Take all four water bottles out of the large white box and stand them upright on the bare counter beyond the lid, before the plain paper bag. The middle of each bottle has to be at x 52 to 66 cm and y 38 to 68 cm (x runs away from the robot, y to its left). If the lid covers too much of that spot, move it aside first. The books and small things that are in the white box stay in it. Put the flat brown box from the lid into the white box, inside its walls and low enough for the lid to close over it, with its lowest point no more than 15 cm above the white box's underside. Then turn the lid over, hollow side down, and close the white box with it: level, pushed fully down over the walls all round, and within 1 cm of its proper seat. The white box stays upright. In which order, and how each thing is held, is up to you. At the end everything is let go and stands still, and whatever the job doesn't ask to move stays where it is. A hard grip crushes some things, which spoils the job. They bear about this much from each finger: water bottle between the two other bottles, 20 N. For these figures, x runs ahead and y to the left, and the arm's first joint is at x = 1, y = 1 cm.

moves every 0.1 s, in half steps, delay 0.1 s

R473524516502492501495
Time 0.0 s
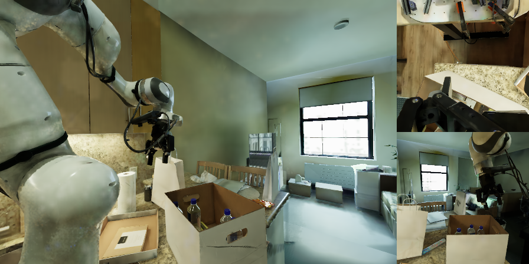C499 R460535397494594466420516557088e425446310

R446550532506484501495
R408582552510474502490
R385604564512468503494
R374614568514466502488
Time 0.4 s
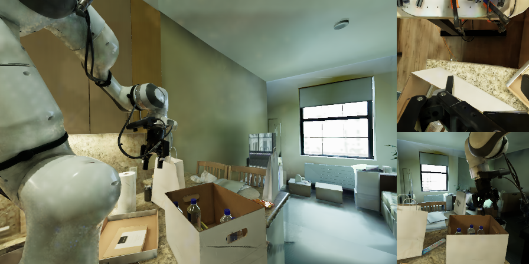C499 R450544403497595468414514549077e426445312

R373618569514466502493
R373616571514466504487
R372616573515466505494
R371616575515464507487
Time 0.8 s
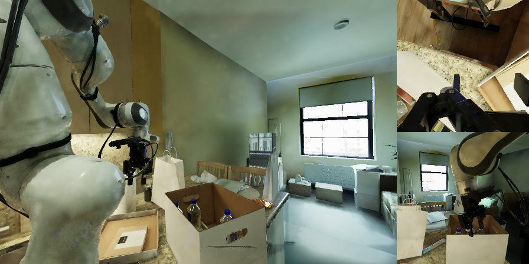C499 R431561413502597475405510531062e428445321

R371618575515464507493
R373618576515462505484
R374618578516460503489
R369618583514462504487
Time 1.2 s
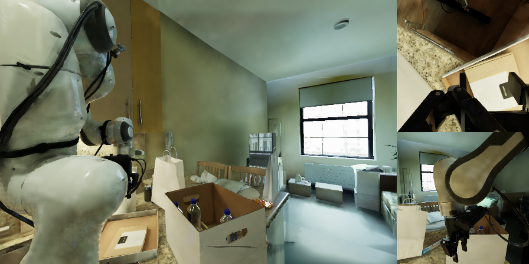C499 R415576421504598483401507514051e431446333

R365618588511466505495
R361618590510472507493
R361622592507476508500
R361624592507480508495
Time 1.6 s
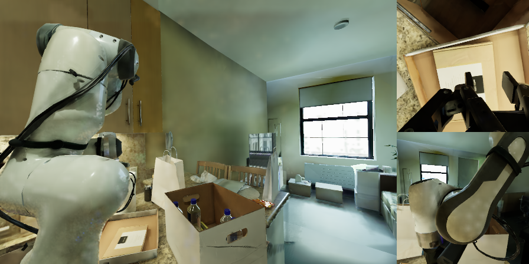C499 R394594432507599492400506492039e434454357

R364626594506480505500
R366626595507480503493
R368626595510480502495
R379614590510480502500
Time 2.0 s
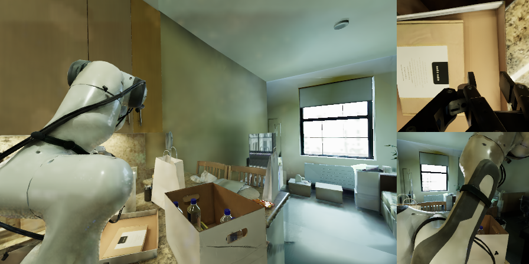C499 R374611442505600495402504480032e431468377

R393604583510482502500
R430570565508490502500
R461540550506496501500
R485516537507500499500
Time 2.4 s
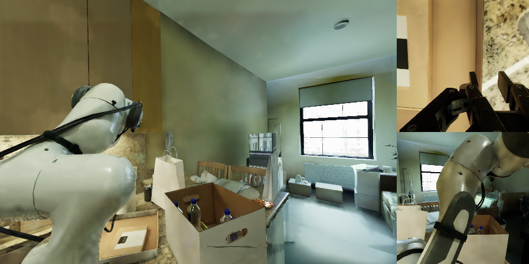C499 R361623449504600497404503472032e425481387

R497502530507500499500
R503498523505500498500
R501498518
R501500512
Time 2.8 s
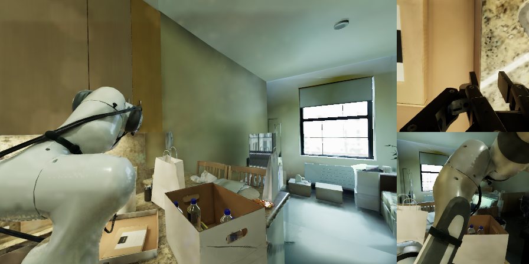C499 R361623451504600498404503472032e424483389

R499502506
hold
hold
hold
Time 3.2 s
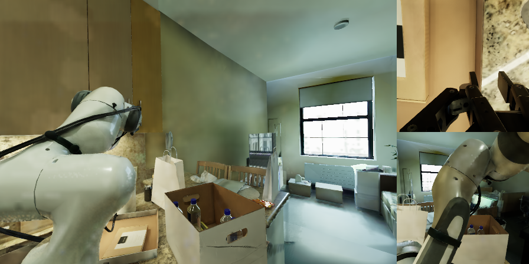C499 R361623452504600500404504472032e423483389

hold
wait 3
R503528499
R503558499
R503586499
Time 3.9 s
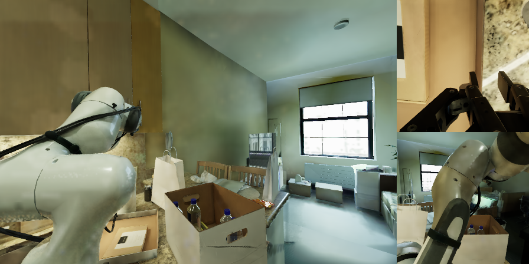C499 R362626452505600500404505473032e422485390

R501602498
R497592501
R496576505
R492544507502500501468
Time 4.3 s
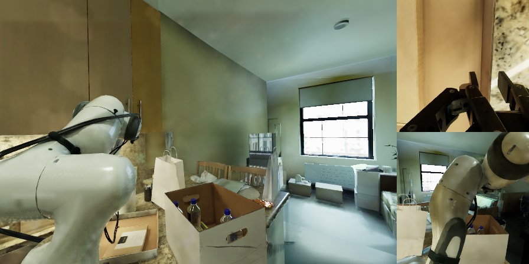C499 R363640451505600499404504472032e421492393

R492520507502500501468
R492502507502500501471
R495496506502500501482
R497496505502500501491
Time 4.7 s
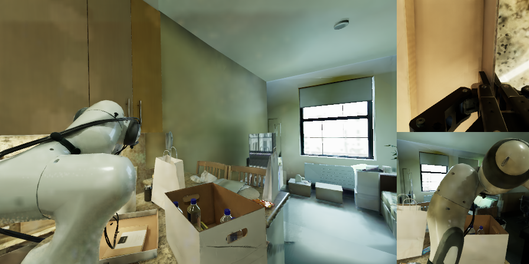C499 R362643452505600499404504472006e420496394

R498496504
R498496504
R499496502
R501496503
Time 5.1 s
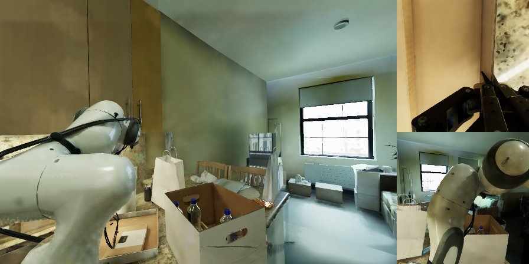C499 R362643452504600499404504472003e420495394

R502496501
R502496501
R502496501
R502496501
R502496501
R502496501
R501496498
R500478496
R499458493
R486458467500490500496
R475462435498480499496
R462474392496464498496
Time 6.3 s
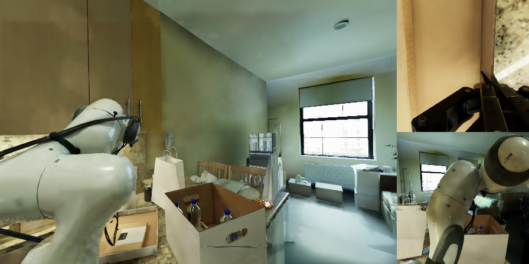C499 R360639452504600502405504470003e418493393

R453484364496452498496
R461488354496442498496
R475488354496436500496
R514486379497434501496
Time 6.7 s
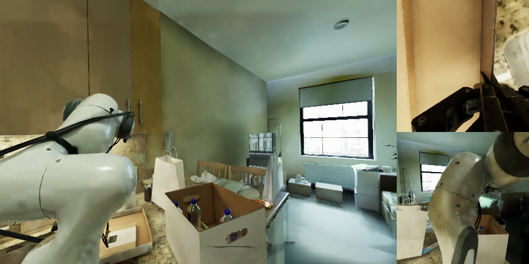C499 R352639436505600502413505451003e415489390

R546482400497432501496
R596482436498436499496
R629480465498440499496
R644480489497450501496
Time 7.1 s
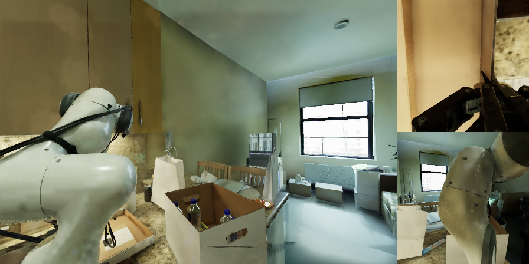C499 R357639422504600503433505426003e417484387

R644480503497458503496
R615488504497468503496
R585494502498474504496
R546508495499480502496
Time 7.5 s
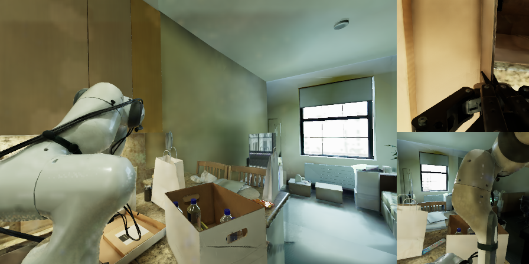C499 R378639424504600503447505415003e426480387

R518518490499486502496
R499514488499490502496
R489510491498492504496
R488506492498494504496
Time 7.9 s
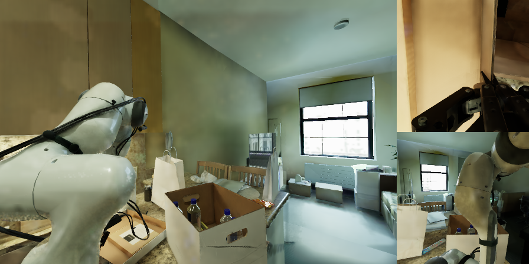C499 R384641424505600503451505413003e429480388

R489504495498494504496
R491504496
R491504496
R493504497
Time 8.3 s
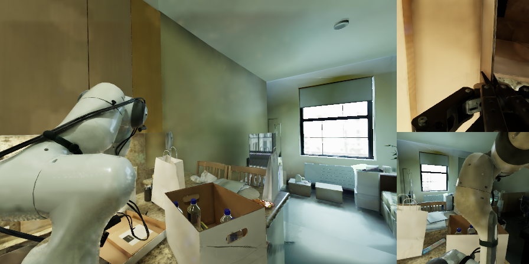C499 R383641424504600503452505412003e428480388

R495502497
R496502500
hold
hold
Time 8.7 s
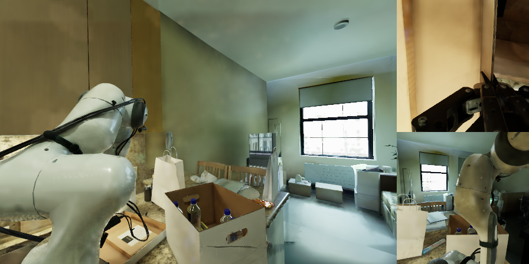C499 R383642423503600503454504411003e428481388

hold
hold
hold
hold
hold
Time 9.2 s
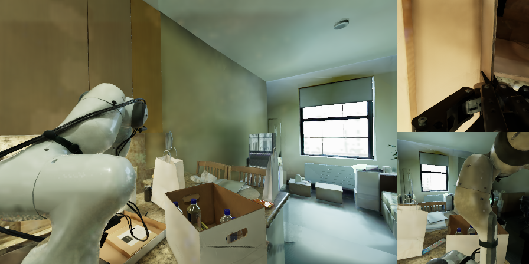C499 R382641424503600503454504411003e429481388

hold
hold
hold
hold
R503498499501500498526
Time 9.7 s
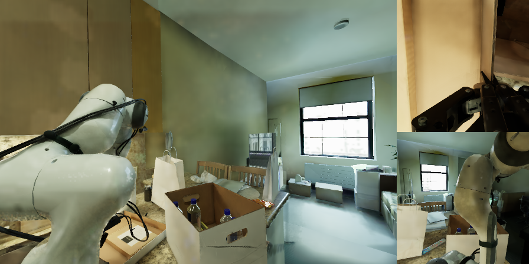C499 R382642424503600503454504411003e429481389

R503498499501502498526
R503498499501500498525
R503500497501500498515
R502468496501500498505
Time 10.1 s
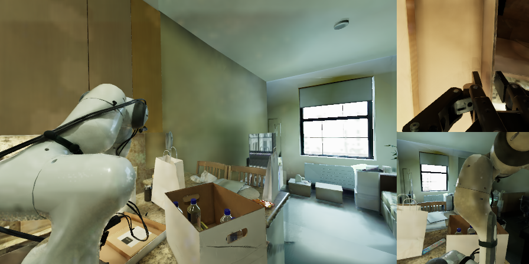C499 R382641424502600503454504411027e429481388

R502438496
R513402501501508498500
R528376502499514497500
R538394500497536497500
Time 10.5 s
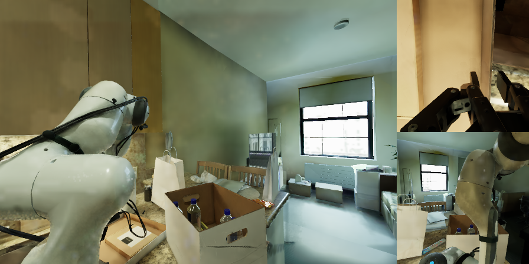C499 R380633427501600504451504413029e431476385

R543424493497556497500
R541458488495572497508
R534478485494584499508
R531488490494588499509
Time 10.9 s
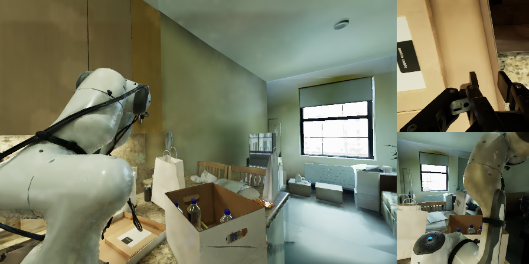C499 R383623429501600504431503427034e434469379

R532492497496590500500
R536494503496592500506
R535494505496592498500
R532494508498592499506
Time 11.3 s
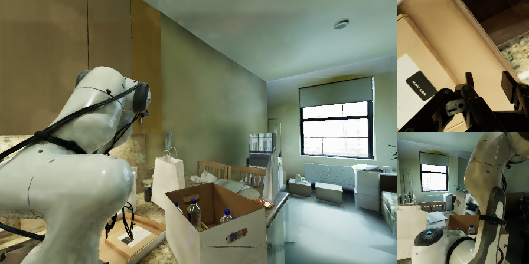C499 R387623431500600501407500463042e435468378

R528494511498592499500
R524496511498592499509
R519496511499592502506
R516498509499586502505
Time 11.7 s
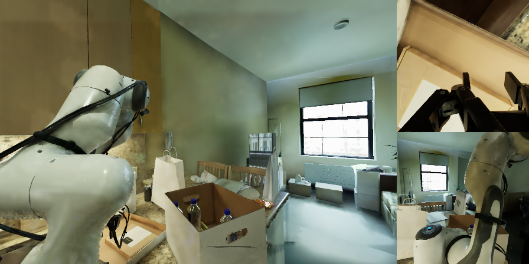C499 R391623433499600499401500513053e433467378

R512500508499580502500
R513522510500558500500
R514544513502538501500
R508542510502522501500
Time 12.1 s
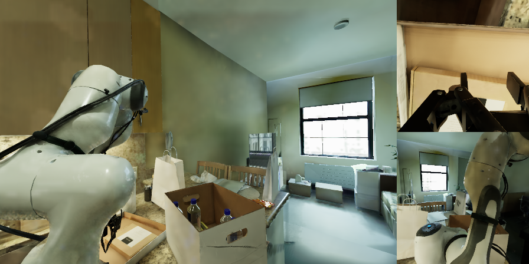C499 R394624435499600499409500542053e432468378

R502536505499514502500
R498526504499510502500
R496516505499508502500
R496512505502508501500
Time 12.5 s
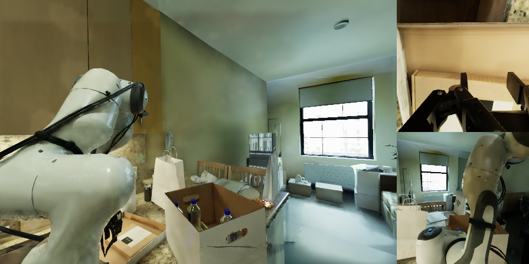C499 R394627435499600499410500545053e431470380

R497510503502508501500
R497510501500506500500
R498508499
R499504502
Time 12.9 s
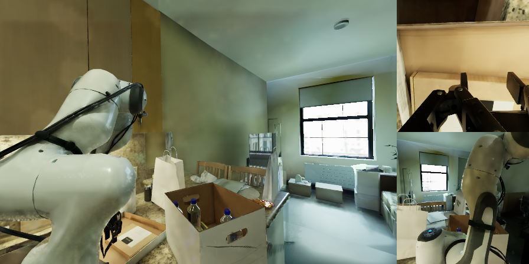C499 R394629435499600499412499547053e430470380

hold
hold
hold
hold
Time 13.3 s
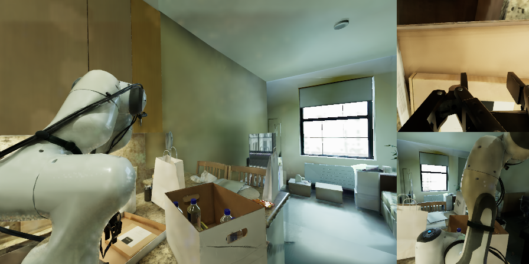C499 R394629436499600499412499548053e429472381

hold
R500520496
R500542496500498500500
R501562494
R500576496500496500500
R499572497
R497562501
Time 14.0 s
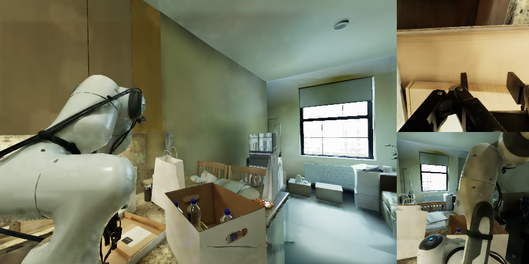C499 R394638434499600499412499547053e427476385

R498544504
R499528506
R501514512
R506506516
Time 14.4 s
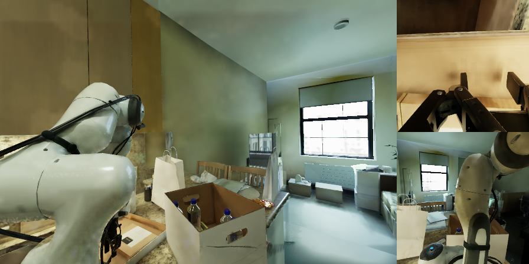C499 R394643434499600498412500547053e425481388

R514502526
R523500532
R533502544
R542502552500494500500
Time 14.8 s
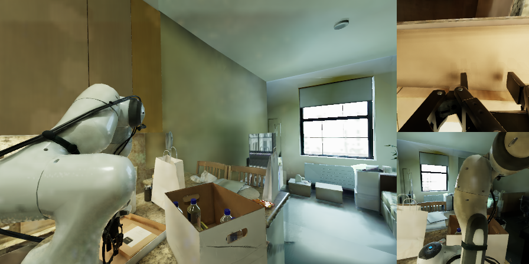C499 R395643438498600500412499548053e426482389

R546504554498492499500
R542504552496492498500
R532504541496494500500
R522502530496494500500
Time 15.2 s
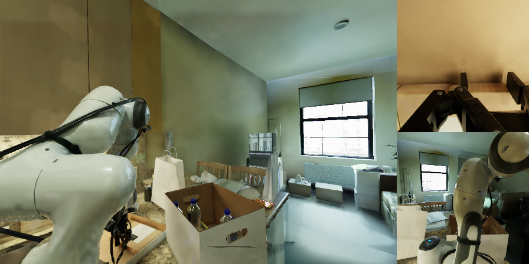C499 R402643446498600502412498548053e430484390

R510502516494494499500
R505502504494494499500
R501500498494494499500
R502500496496494500500
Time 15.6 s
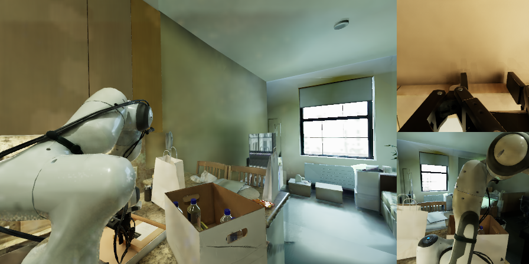C499 R403644449498600502412498548053e432485391

R503500497496494500500
R504500495494494499500
R503500497
hold
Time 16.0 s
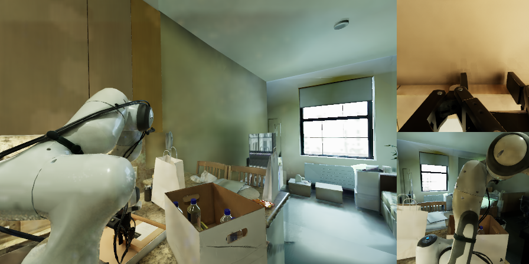C499 R403644449498600500411499546053e433485392

hold
hold
hold
hold
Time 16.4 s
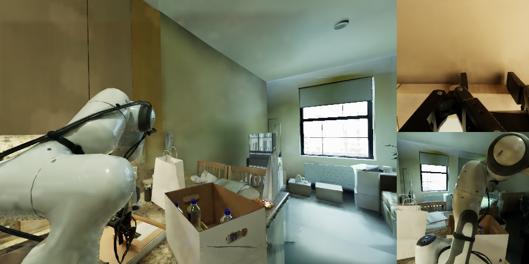C499 R403644449498600499411499545053e435484391

R495468491
R492438483
R501386489
R514342493503502499500
R541316510504504495500
R564308523506504492500
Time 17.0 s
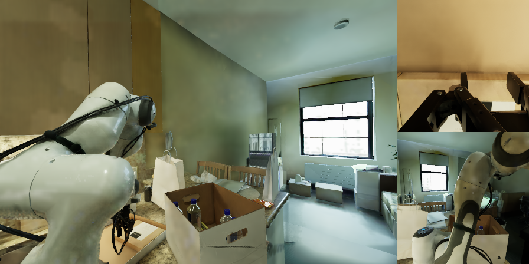C499 R402632452498600499411498545053e436478387

R584318532507504490494
R593332536507504490494
R601348538506506492495
R606360542506506492500
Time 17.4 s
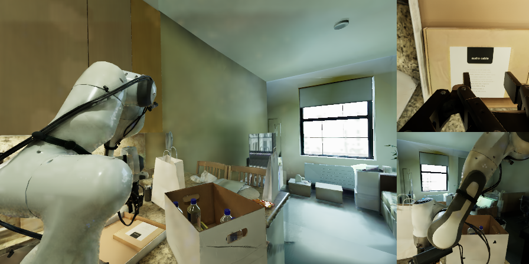C499 R416603462504600504411501546047e441464374

R615372546506506492500
R621380549508506493500
R634394544509506495500
R643406537511504496500
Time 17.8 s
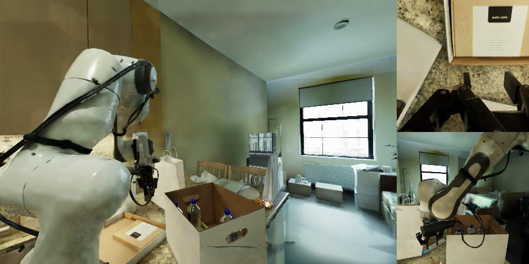C499 R432587469508599508413504548046e444458366

R657422522513504495500
R664436507515504496500
R665454481519502498500
R662466464522502499500
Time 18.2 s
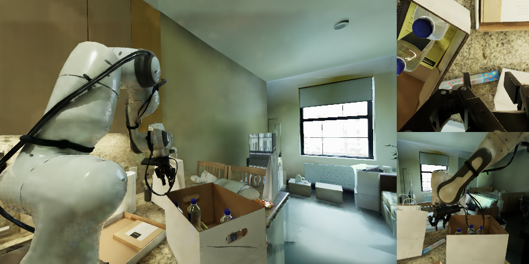C499 R458576474512598512414504550046e448455361

R652488433521500498500
R639502408518500499500
R603516406513500500500
R572524414511500501500
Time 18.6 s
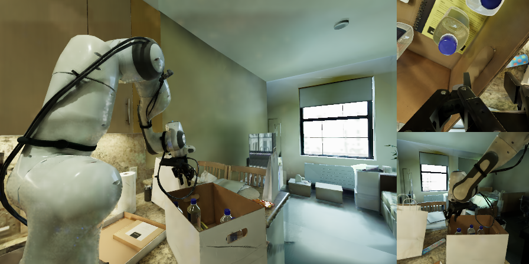C499 R483576467513597519414502550046e453453356

R533514443509500500500
R506502468508500502500
R493490486508502502500
R493484492509502500500
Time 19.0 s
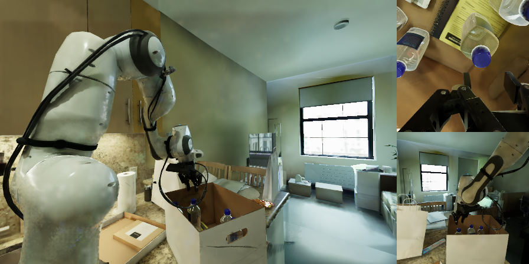C499 R491580459513597519413501550046e454452354

R494484495509502500500
R492486494509502500500
R493490492506502501500
R497492492
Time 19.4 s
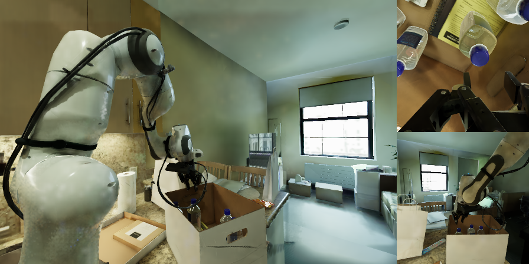C499 R490579459513597522414500550046e454452353

R500496496
hold
hold
R501504503
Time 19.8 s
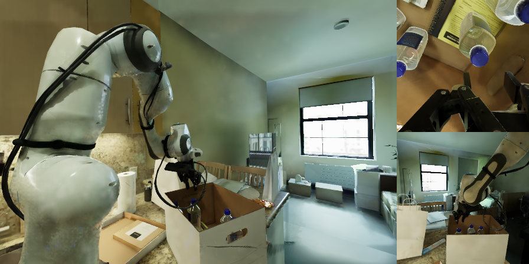C499 R490578458513596523414499551046e453451351

R500504504
R500502504
R500502504
R500502504
R500502504
R500502504
R501502503
R501502503
R501502503
R501502503
R501502503
R501502503
R500500504
R500500504
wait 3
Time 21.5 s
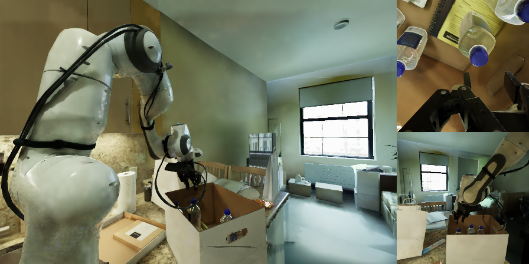C499 R490578458513596523414499551046e453451352

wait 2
R503528503
R506556507
R508580512
R513596515
